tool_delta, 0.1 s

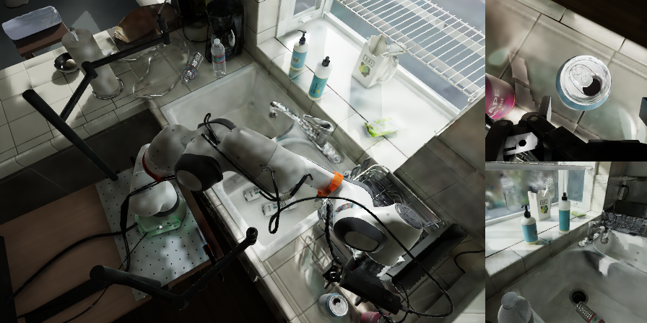R 288 879 22, -22 87 -44, -88 2 47, 88. Camera 1013, 0 88 47, 100 0 0

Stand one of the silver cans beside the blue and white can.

R479529478500492507500
